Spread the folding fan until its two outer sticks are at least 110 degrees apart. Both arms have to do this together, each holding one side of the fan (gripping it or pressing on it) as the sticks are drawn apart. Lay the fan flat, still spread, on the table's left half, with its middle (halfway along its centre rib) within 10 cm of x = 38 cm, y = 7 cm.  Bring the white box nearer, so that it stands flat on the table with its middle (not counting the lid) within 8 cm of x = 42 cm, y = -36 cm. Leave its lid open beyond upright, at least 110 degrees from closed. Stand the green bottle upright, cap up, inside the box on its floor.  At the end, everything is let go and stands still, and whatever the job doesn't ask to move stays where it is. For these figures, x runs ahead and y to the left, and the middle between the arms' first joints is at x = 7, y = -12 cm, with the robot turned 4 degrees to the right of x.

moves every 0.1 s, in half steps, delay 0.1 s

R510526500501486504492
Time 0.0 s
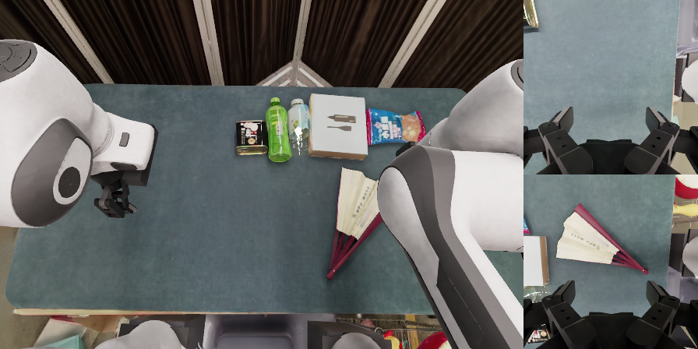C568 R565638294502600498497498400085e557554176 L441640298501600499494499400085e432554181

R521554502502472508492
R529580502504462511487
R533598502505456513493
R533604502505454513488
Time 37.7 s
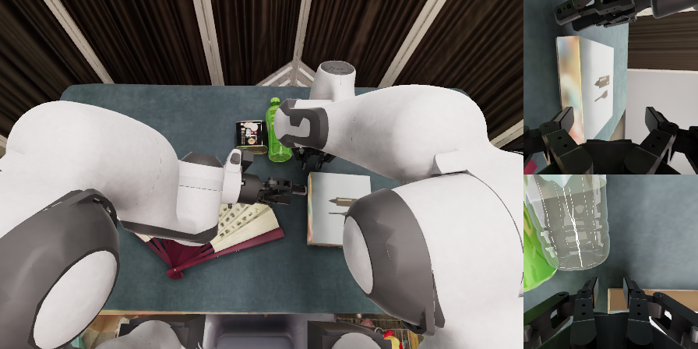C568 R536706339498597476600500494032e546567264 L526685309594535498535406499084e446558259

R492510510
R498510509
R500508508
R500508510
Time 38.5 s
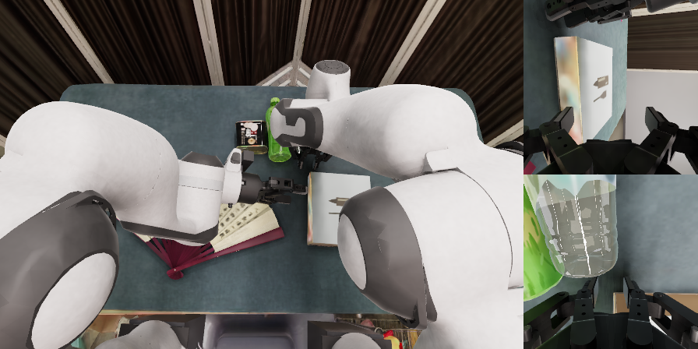C568 R535707340499597476600500494032e545568265 L526685309594534498534406498084e446558258

L497502496
L497502496
L498502498
hold
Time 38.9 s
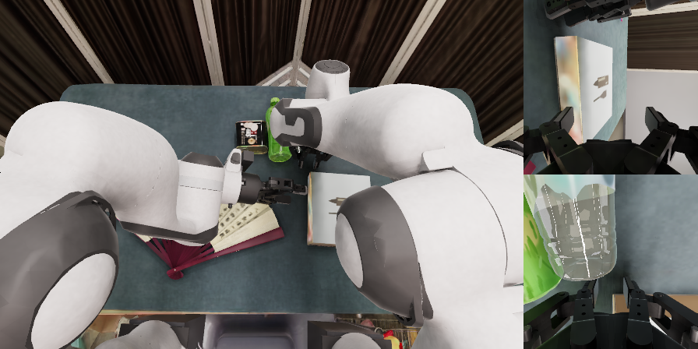C568 R535707341499597476600499494032e545569265 L526685308594535498535406498084e446558258

hold
hold
hold
hold
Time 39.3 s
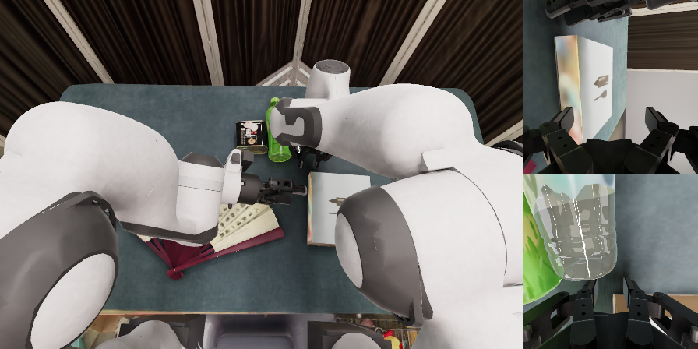C568 R535707341499597476600500494032e545569265 L526685308594535498535406499084e446558258

hold
R504498487
R506498478500502500500
R509498472
R506496468
R504494469
R500490471
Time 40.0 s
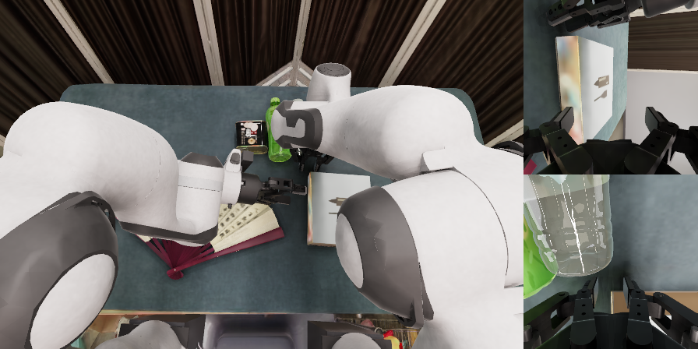C568 R536708338499597474600499493032e545568265 L525685308594535498535406499084e446558258

R499490474504502501484
R500490478504502501484
R500492480506502501472
R500494482506500501481
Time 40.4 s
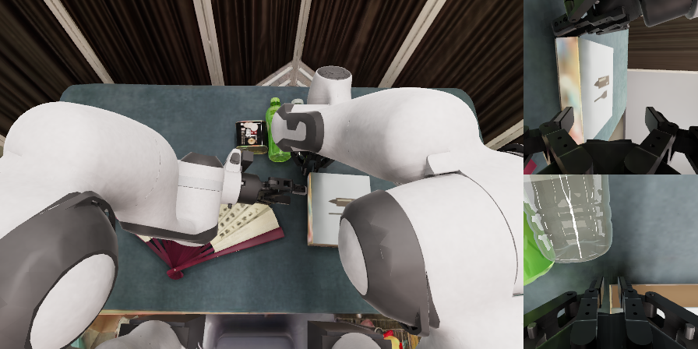C568 R536707335499596473600500493017e545567264 L525685308594535498535406499084e446558258

R499496484506500501484
R500496488506500501491
R500496490
R500496492
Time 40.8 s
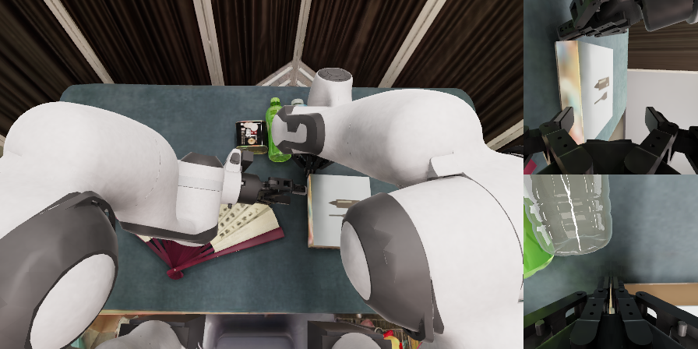C568 R536707334498596474600500493003e545566263 L525685308594535498535406499084e446558258

R500496492
R501496494
R499498494
R498498498
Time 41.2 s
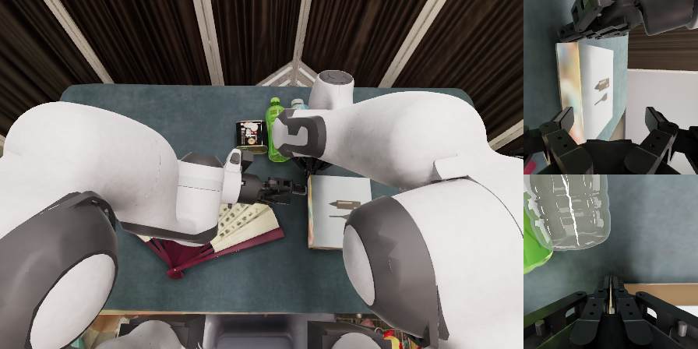C568 R536707333498597476600500493003e545565262 L525685308594535498535406499084e446558258

hold
hold
hold
hold
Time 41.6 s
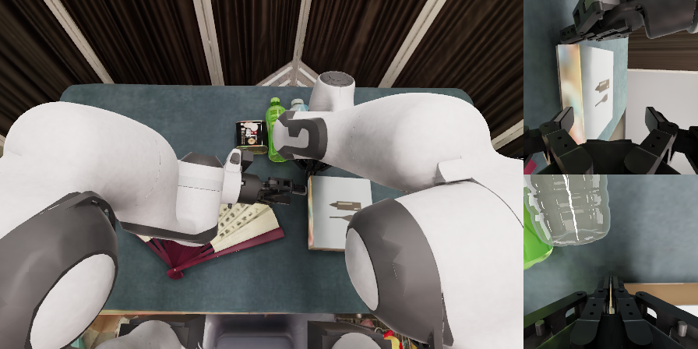C568 R536707333498597476600500493003e546565261 L525685308594535498535406499084e446558258

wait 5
R501480504500500512497
R499460504501500526497
R500436502502500542497
R506420499502498551497
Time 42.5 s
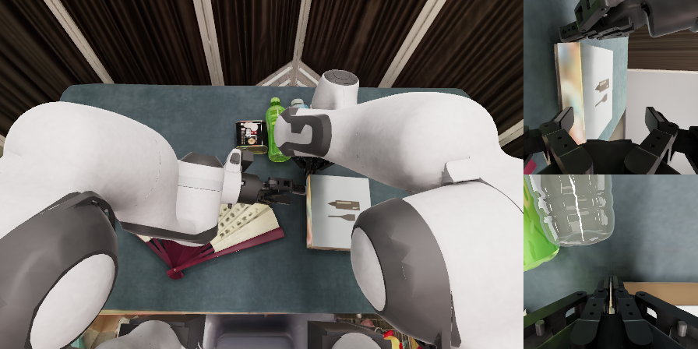C568 R535706333495597477600504492003e547564261 L525685308594535498535406499084e446558258

R515410491501498555497 L509500492
R515408485501496557497 L517500484500498500500
R518414480501494555497 L533500479
R518420478501494555497 L544500477
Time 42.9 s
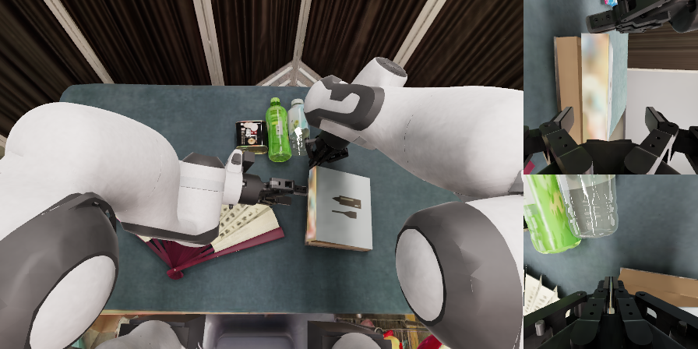C568 R537693336467592479594532491003e556560256 L527685308594535498535406499084e447558258

R512444479502494540497 L561500480
R505464483501494526497 L575500487
R495480487499494516497 L576498495
R487490486498494511497 L576498503
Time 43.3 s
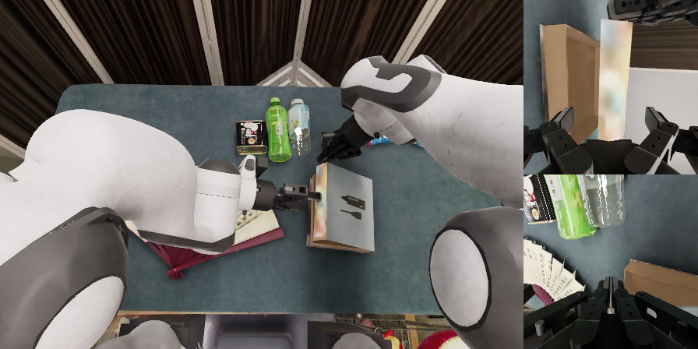C568 R541685335451585481587548491003e561558253 L536684304594535498535406500084e450558257

R486492489498494509517 L561500508
R490494490499494506517 L547502511
R492494502499496506519 L533500512
R497494515499496506510 L523496512
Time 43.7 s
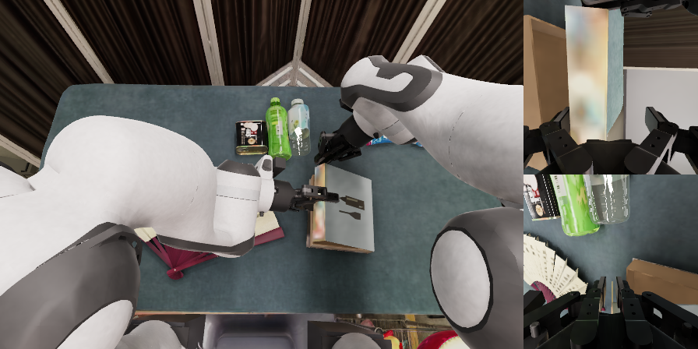C568 R539685334450584479586550492018e561558253 L544682303593535498535407498084e452558256

R513486544 L523482512
R526482568 L524468509
R533486573 L522462508
R550488570498498498508 L532444506
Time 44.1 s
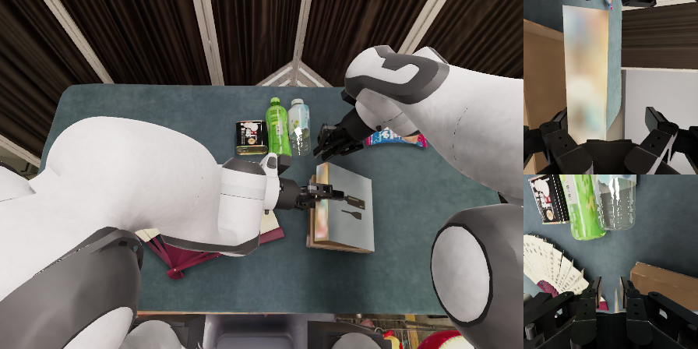C568 R540681338448583480585552493024e561558254 L547680304594535497535406499084e453557254

R565492559495498495508 L542430504
R573492551495498493505 L547424503
R585488538495498493512 L555422501
R594484524494498491512 L561426500
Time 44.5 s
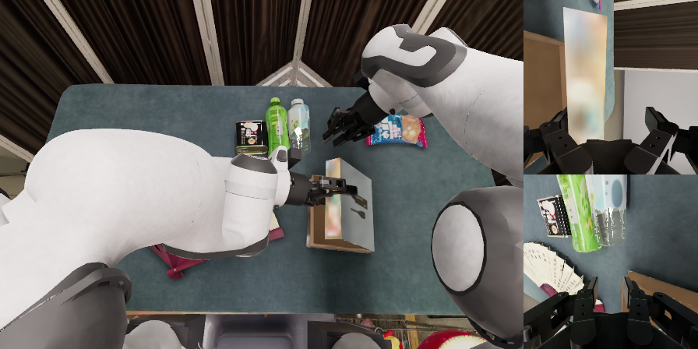C568 R547677346447583481585552494033e564561257 L553670304594535497535406499084e453555249

R601482515494498491508 L563430500
R577490509495496493500 L547454503
R576490505495496493512 L552462504
R582490502496494493512 L558466505
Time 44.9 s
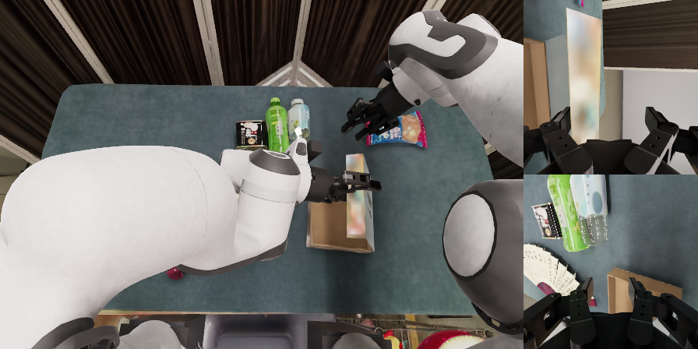C568 R559672348449584481586551493045e567561258 L561660303593535498535407498084e453553243

R592488502496494491509 L570464505
R578492503496496493500 L558472507
R582490502496496493512 L566482505
R586490501496496491512 L573492508
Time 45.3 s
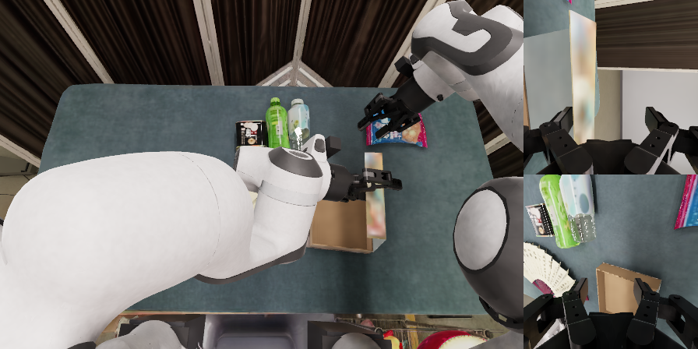C568 R569669348451585481587549493056e569561257 L569655302593536498536407498084e454552242

R596486499496494491508 L587498509
R580492501495494493500 L573504510
R584490500496496491512 L574516512
R587492497496498489512 L572526514
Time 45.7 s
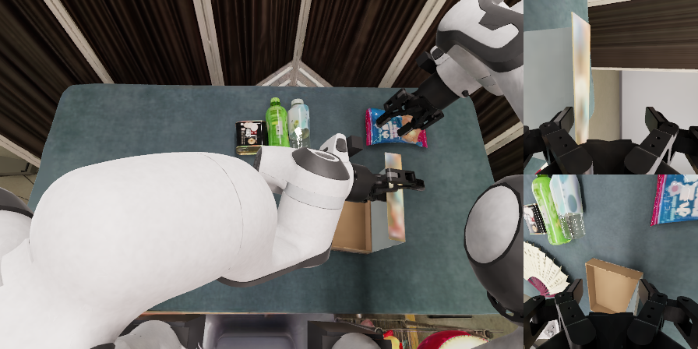C568 R581665347453586481588547493068e572561257 L579652300593536498536407498084e458554244

R597488495497498486511 L578534515
R579492497496498489500 L564532514
R582490492497500486506 L564534514
R586490489497500484506 L562536516
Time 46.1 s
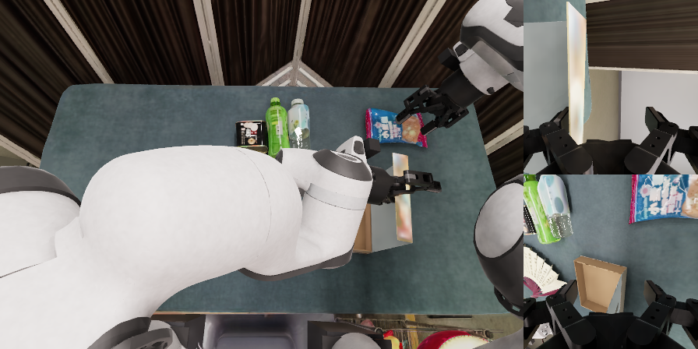C568 R591662347456588482590543492080e574562256 L587654300593536498536407499084e462557247

R597486485498502482500 L566536515
R577490487497500486500 L552532516
R580486482499502484500 L534526518
R583482477500504480500 L515518524
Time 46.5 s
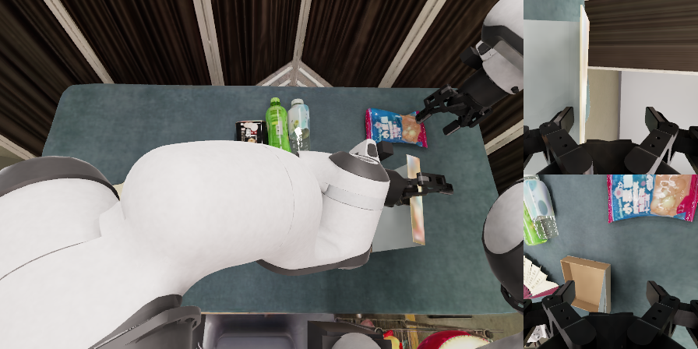C568 R603659345461591483592538490085e576561255 L595656300593536497536407501084e466561251

R592478472502506477500 L501512526
R575482479502506479500 L499510525
R577482477504508477500 L477502527
R580486474505512475500 L457492531
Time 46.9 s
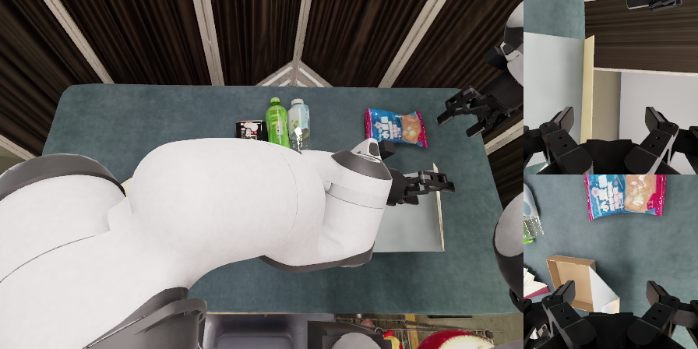C568 R613656343466593485594532488085e577560254 L596656301593536498536407501084e467561252

R586486469507514472500 L443484530
R571490470506512476500 L443482521
R563490469504512477500 L457486509
R554492473502512479500 L473494497
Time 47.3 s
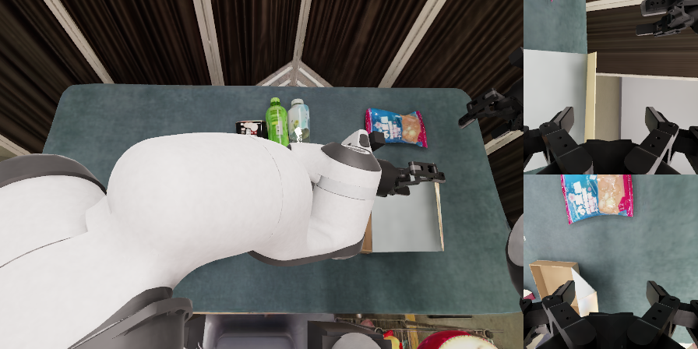C568 R625653339475596489596523484085e577558250 L590654306593536501536407500084e464560251

R548494476502510479500 L484500491497506496500
R543496479502510481500 L490504492497506496500
R537498482503508483500 L491504494497504496500
R533500483501508485500 L491504496
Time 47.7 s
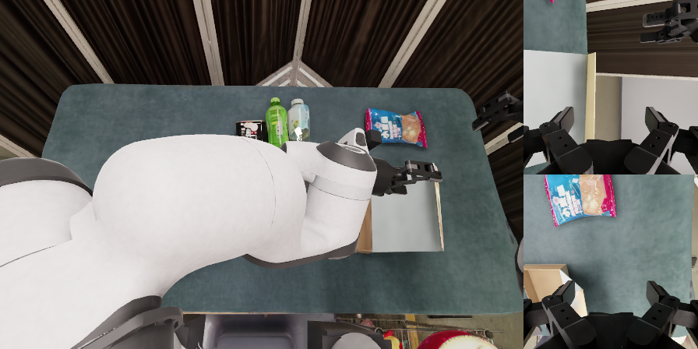C568 R632652337481598492597517481085e577557247 L589654305593536500536407499084e463559250

R529500484502506487500 L492502500
R528500486502506487500 L492502502
R528500486502506487500 L494500503
R528500486502506487500
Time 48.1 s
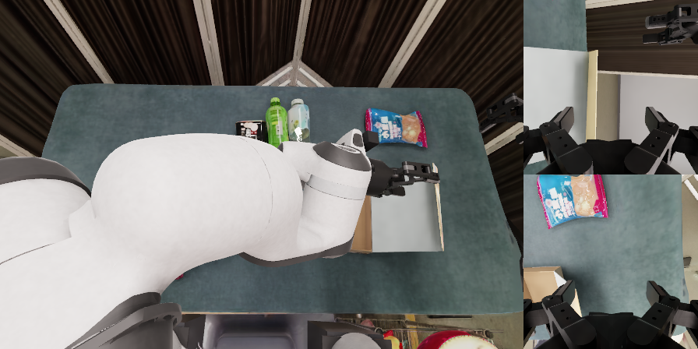C568 R635651336484599493597514479085e577556246 L588654305594535499535406500084e462559250

R524500487500506488500
R518502488500504490500
R513502491498504490500
R511504492498504492500
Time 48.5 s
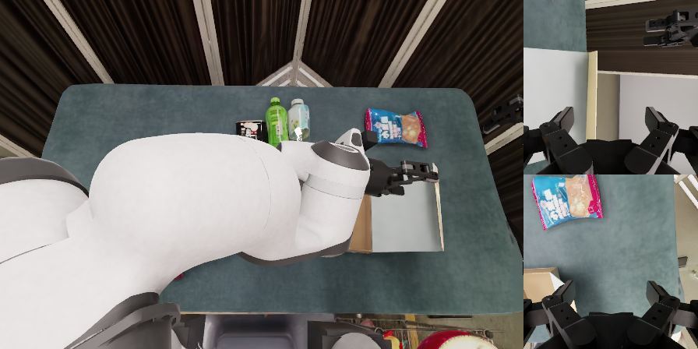C568 R637650335486599494597512478085e577556245 L587654305594535499535406500084e462558250

R511504494498504492500
R509504494498504492500
R507502495501502494500
R503502495
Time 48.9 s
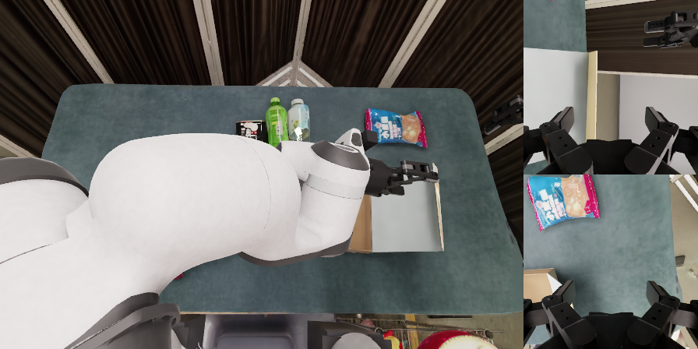C568 R637651335488599494597511477085e577556245 L587654305594535499535406500084e462558250

hold
hold
hold
hold
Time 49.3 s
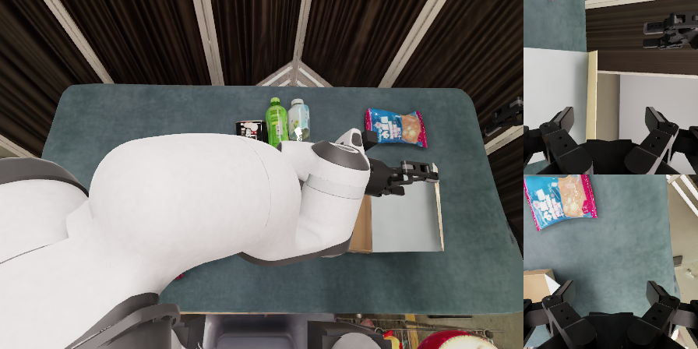C568 R638651334489599494597509477085e576555244 L587654305594535499535406500084e462558250

hold
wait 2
L478508521501500504500
L454514538500500508500
L434520556500498512500
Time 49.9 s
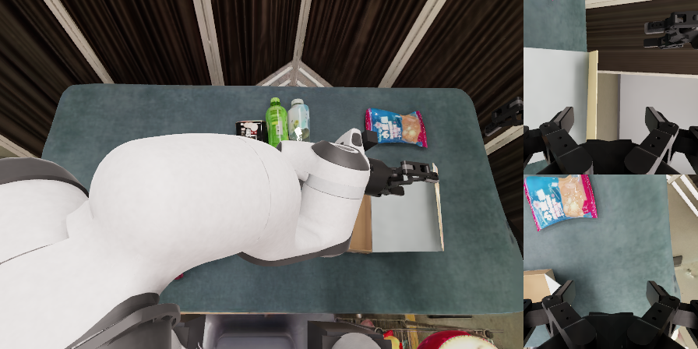C568 R638651334489599494597509477085e576555244 L587654306593536499536407500084e462558250

L442514548500498508500
L438512547500498508493
L436512545500500508493
L428514549498500511500
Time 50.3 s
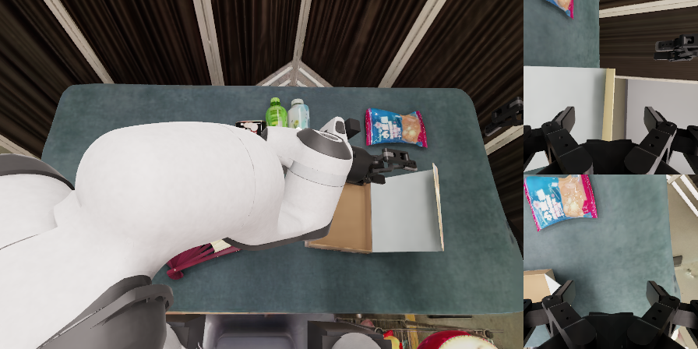C568 R638651334489599494597509477085e576555244 L578658314591541500541409500079e460558252

L442508538500500508500
L441510540500500508500
L439512541500500508500
L430514546498500511500
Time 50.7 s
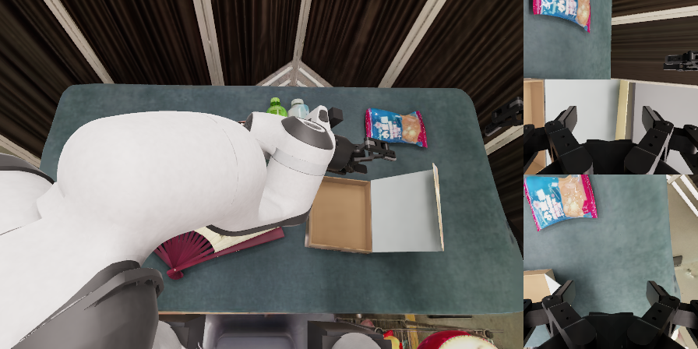C568 R638651334489599494597509477085e576555244 L569660321589546501546411500077e458558252

L444510537497500507500
L441510540497500507492
L437512543498500509492
L430514548498500511495
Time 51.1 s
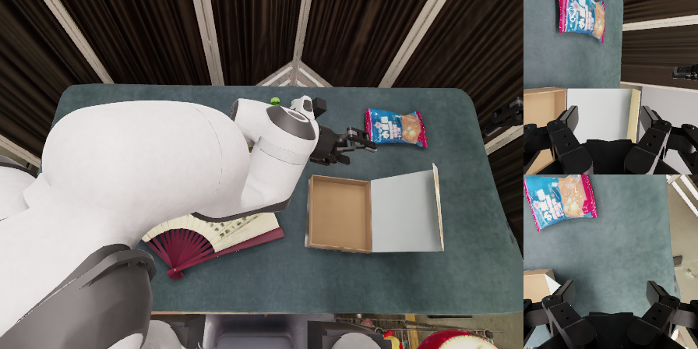C568 R638651334489599494597509477085e576555244 L560663328586551501551414501071e456558254

L445510539499500506500
L443510542499500506500
L442514546500500508500
L435518552498500511500
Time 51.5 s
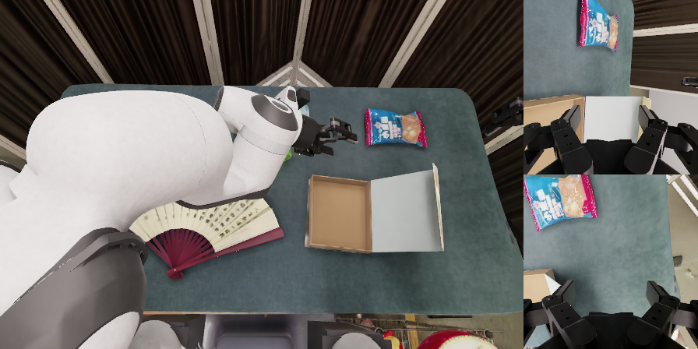C568 R638651334489599494597509477085e576555244 L550665335583555502555417502069e454558255

L449512543499500506500
L448514549499500506492
L448516555499500506492
L441520563498500509495
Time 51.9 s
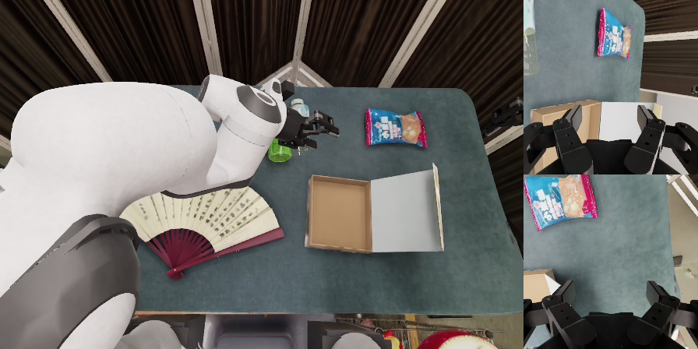C568 R638651334489599494597509477085e576555244 L542667340580559503559419502066e452558256

L456518554497500507500
L454520558497500507500
L451522561497500507500
L442526567498500509500
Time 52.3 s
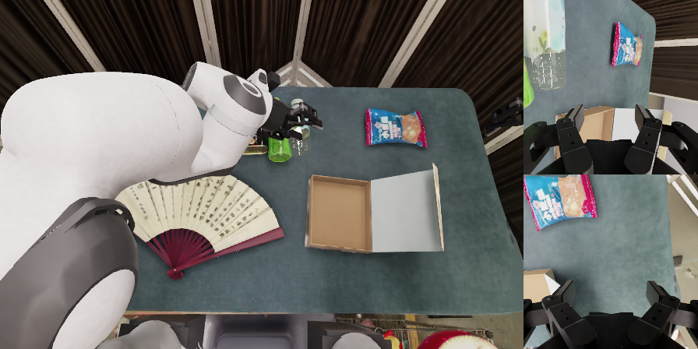C568 R638651334489599494597509477085e576555244 L531670347577564504564423503061e451559258

L456520556
L452522558499500506492
L449524561499500506492
L442526568500500508495
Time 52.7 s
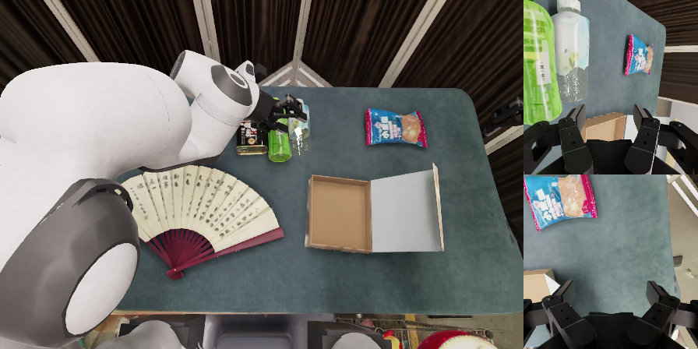C568 R638651334489599494597509477085e576555244 L522672354573568504568427504055e449561261

L456520558499502506500
L453522562497502507500
L452526565497502507500
L443528572498500509500
